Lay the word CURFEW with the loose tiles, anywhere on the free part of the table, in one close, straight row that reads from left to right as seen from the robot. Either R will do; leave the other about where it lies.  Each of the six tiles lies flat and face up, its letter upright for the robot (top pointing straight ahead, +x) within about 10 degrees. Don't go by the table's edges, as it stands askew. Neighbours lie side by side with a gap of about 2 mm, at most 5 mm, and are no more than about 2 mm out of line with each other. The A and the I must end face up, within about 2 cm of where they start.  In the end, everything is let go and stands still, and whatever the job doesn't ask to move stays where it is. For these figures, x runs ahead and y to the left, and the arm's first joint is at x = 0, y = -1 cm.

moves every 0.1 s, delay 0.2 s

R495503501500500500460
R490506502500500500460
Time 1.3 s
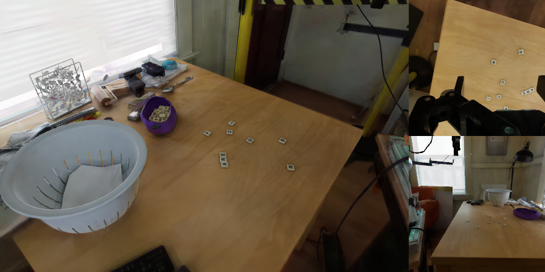C540 R591535399502600503458504409087e682465321

R479513505500503500460
R469520507500506501466
R456530509500513501476
R448537510500518501485
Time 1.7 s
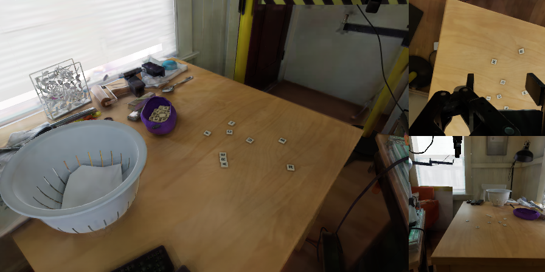C540 R588537400502600503457504410056e679464322

R440546512500523501495
R436552514499526501500
R435557515499528501500
R434559516499529500500
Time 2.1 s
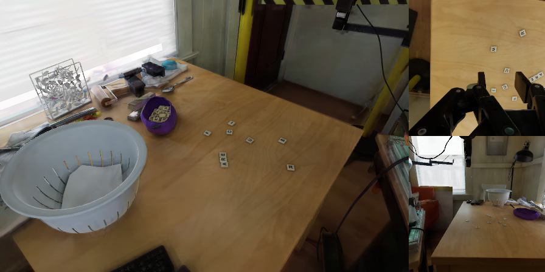C540 R573549402500600503441503419041e667459329

R435560518499529500500
R434561518499529500500
R436563518499529501500
R437565518499529501500
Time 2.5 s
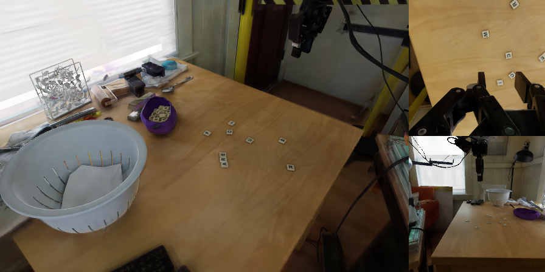C540 R557567405500600503421501439041e647456338

R439567517499529501500
R441569516499530501500
R443571516499530501500
R445573515499530501500
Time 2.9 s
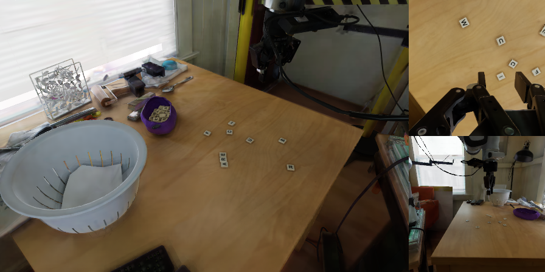C540 R542586409499600502407500463041e626460348

R451572514500527501500
R456570513500526501500
R464562511500522501500
R471554509500519501500
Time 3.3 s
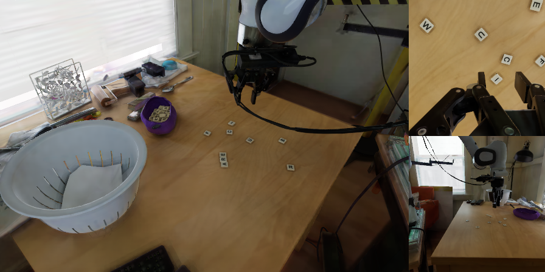C540 R530607411499600501401499490041e607469356

R478541508500515501500
R482531506500511502500
R486521505500508502500
R488514504500506502500
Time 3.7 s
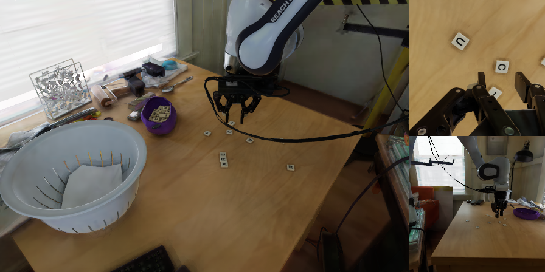C540 R525621413500600501400500504041e596477361

R490508503500504502500
R490505502500503502500
R491502501500503502500
R492501501
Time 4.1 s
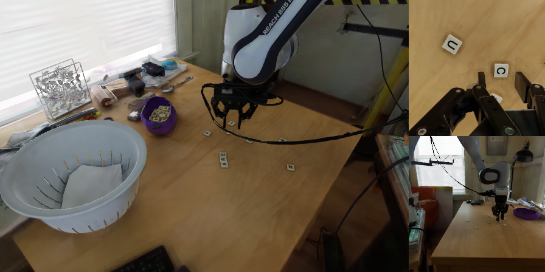C540 R524626413499600501400499508041e593481362

R492500501
R492500501
R493500501
R494500501
R496501501
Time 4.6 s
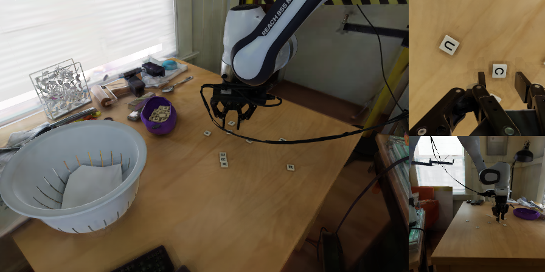C540 R523626414498600501400498510041e592481362

R498501501
hold
hold
hold
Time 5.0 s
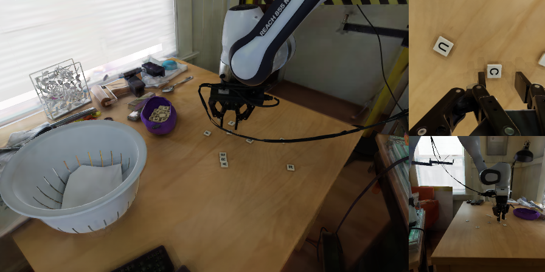C540 R522626414498600501401498511041e592481362

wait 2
R500503499
R500505498499500499500
R500506498
R501507498
R502508498499500498500
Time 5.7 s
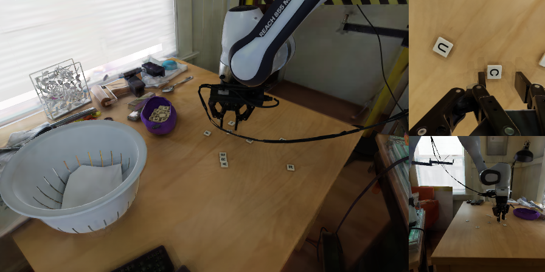C540 R522627413498600501401498511041e592482362

R503507498
R503506498
R502504498
R502503498
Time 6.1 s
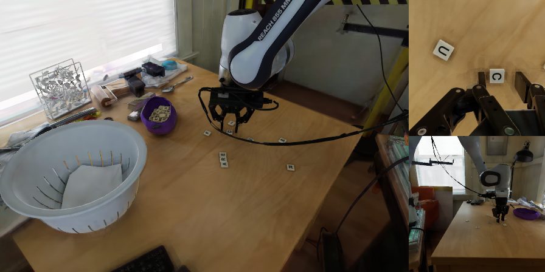C540 R523629413499600500401499511041e591483363

R501502499
hold
hold
hold
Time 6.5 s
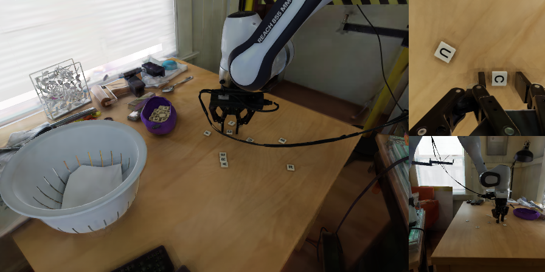C540 R523630413500600500401500511041e590483363

hold
R500500499500500499464
R500500499500500499464
R500500499500500499467
R500499499500500499477
R501494498500500499486
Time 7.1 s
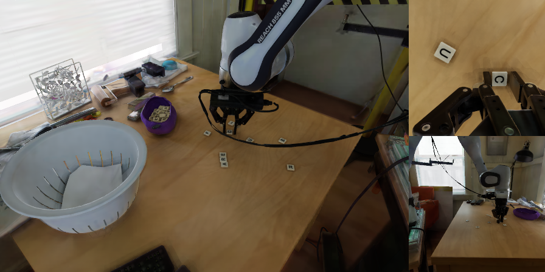C540 R523630413499600500401499511020e590483363

R502488496500500499489
R503479486500501499489
R504469476500501499489
R508464456499503499490
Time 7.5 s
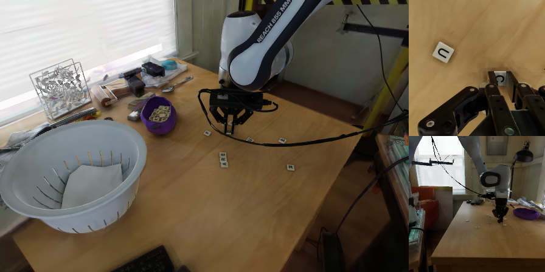C540 R522630412499600500401499512017e591482362

R515462440500504499490
R521468423500505499490
R526475412500506499490
R527485413501506500490
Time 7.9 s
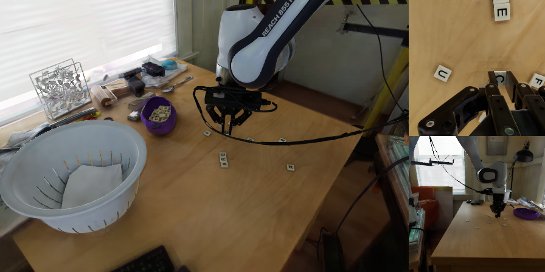C540 R520623399499600500401499516017e593478356

R526493419502506501490
R524501434502505501490
R522506447502505501490
R518509465502504501490
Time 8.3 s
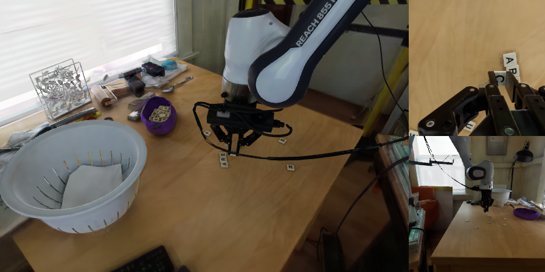C540 R523622373499600499402500522017e597472346

R515510476501503501490
R511509487
R508509493
R506508497
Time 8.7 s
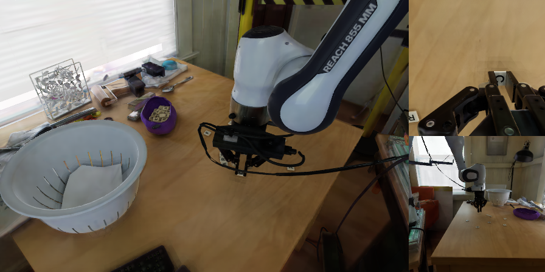C540 R527625363500600499403500525017e597472342

R505507498
R505504499
R504502499
R504500499
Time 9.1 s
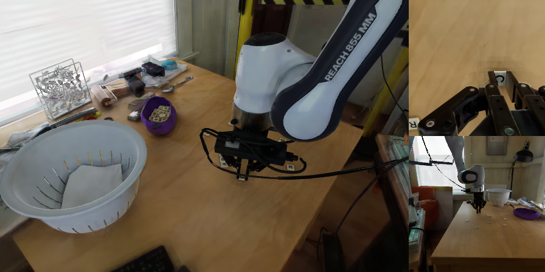C540 R527628363500600500403500525017e596472342

R503499499
R503499499
R504499498
R504499498
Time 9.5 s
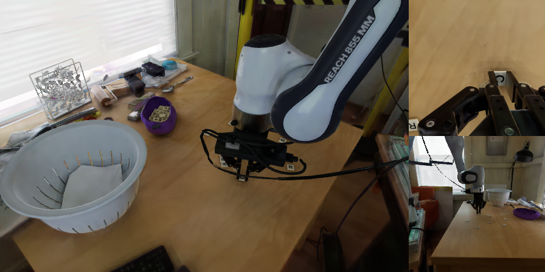C540 R527628363499600500403499526017e595473342

R503498498
R502497499
R501497499
R500496499
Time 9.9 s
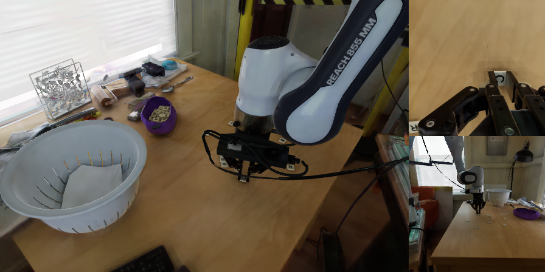C540 R528629362499600500403499526017e595473342

R500496499
R500497500
R501498500
hold
hold
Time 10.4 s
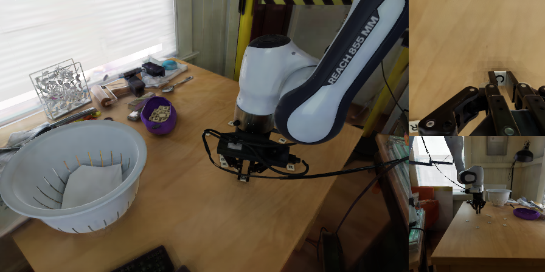C540 R528628362498600500403498526017e596472342

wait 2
R501502501
R502504501
R503505500
R503505500
R502505500
R501506501500499499490
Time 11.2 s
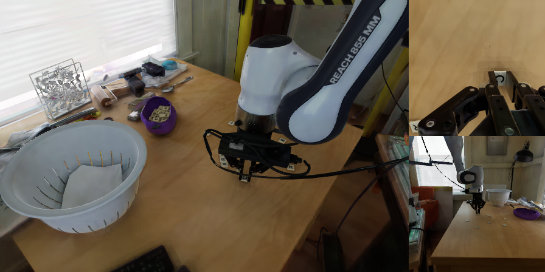C540 R529628362499600500404499526017e596472342

R500506501
R500506501
R501507500
R501507500
R500507501
R499507501
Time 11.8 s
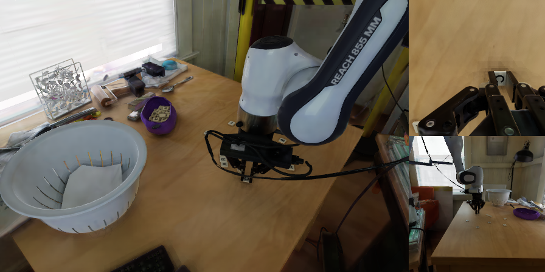C540 R530629362500600500404500526017e596472342

R498506501
R498506501
R498506501
R498506501
R498505501
R497504501
R496502501
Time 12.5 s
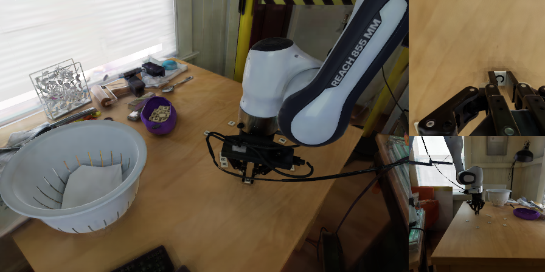C540 R531630362500600500403500526017e596472342

R496501501
R496500501
R497500500
hold
